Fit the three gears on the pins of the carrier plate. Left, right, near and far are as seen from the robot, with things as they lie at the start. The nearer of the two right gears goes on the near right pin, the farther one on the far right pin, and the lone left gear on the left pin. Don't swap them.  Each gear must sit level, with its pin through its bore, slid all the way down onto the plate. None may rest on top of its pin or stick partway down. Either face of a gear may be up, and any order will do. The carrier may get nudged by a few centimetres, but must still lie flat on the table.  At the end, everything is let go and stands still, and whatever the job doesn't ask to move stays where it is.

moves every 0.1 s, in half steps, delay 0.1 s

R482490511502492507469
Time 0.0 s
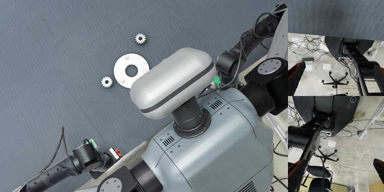C581 R581826303519590460570516569091 L476818246520598492575490565092

R464480526506484512469
R428466547512470524482
R403458561516460532500
R387458569520458537500
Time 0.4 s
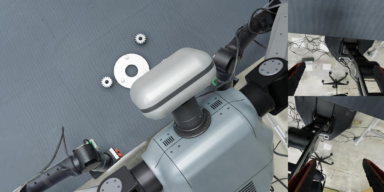C581 R573822308515593466559519578061 L476818246520598492575490565092

R385462572520458537500
R387470573518458536500
R386476575518460536500
R386486575520462534500
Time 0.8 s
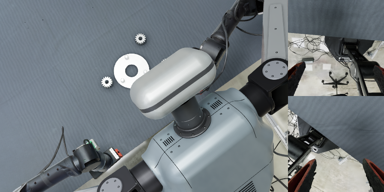C581 R553815321500598479527520594061 L476818246520598492575490565092

R387494573520462534500
R389510570518462533500
R395520569516464532500
R409530560515470526500
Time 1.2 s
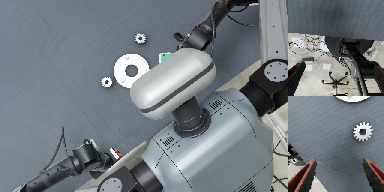C581 R531816334480597488494511599061 L476818246520598492575490565092

R422536552513472522500
R448530531508480516500
R470524517503490510500
R488512506500496503500
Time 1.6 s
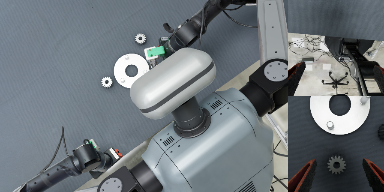C581 R517820343467594492476500597061 L476818246520598492575490565092

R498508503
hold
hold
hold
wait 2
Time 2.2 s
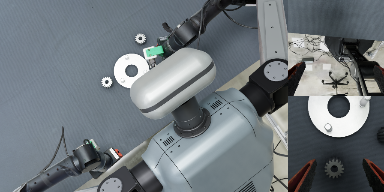C581 R516822344466594491475500597061 L476818246520598492575490565092

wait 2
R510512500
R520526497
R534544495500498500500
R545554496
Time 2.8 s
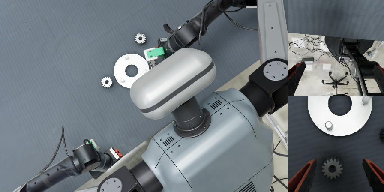C581 R517825343466594492474499597061 L476818246520598492575490565092

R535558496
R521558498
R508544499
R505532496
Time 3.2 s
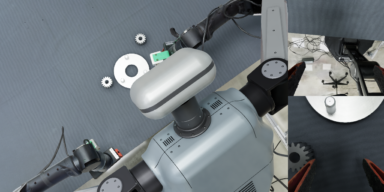C581 R522835343466594492474499597061 L476818246520598492575490565092

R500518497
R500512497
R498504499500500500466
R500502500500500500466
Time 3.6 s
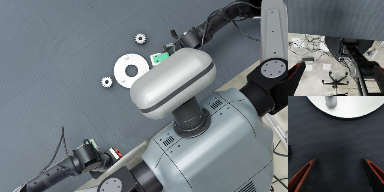C581 R523838343467594491474500597055 L476818246520598492575490565092

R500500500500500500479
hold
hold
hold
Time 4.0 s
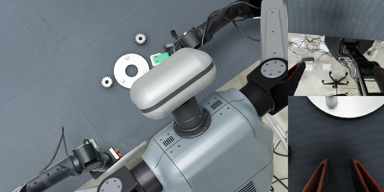C581 R523838343467594491474500597028 L476818246520598492575490565092

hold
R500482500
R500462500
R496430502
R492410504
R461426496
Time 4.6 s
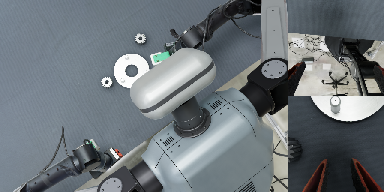C581 R523831342468594490474501597028 L476818246520598492575490565092

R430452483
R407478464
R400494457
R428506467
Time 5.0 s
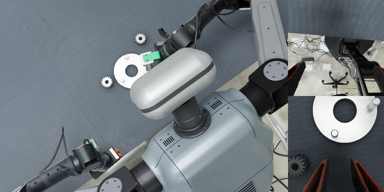C581 R512823339467594492475500597028 L476818246520598492575490565092

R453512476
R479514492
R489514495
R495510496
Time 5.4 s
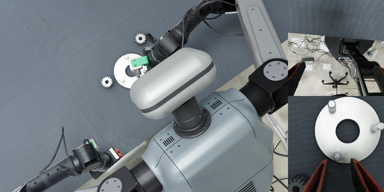C581 R504825336467594491474500597028 L476818246520598492575490565092

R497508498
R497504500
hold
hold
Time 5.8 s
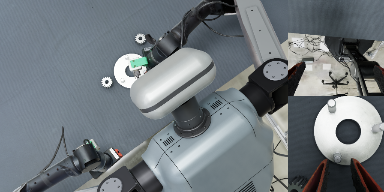C581 R503827335467594491474500597028 L476818246520598492575490565092

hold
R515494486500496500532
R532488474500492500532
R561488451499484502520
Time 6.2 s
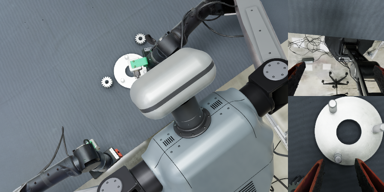C581 R503826335467594491474499596039 L476818246520598492575490565092

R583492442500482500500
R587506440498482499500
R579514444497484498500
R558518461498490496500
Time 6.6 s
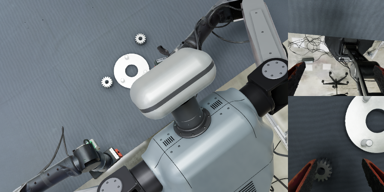C581 R515824325467593488462498592059 L476818246520598492575490565092

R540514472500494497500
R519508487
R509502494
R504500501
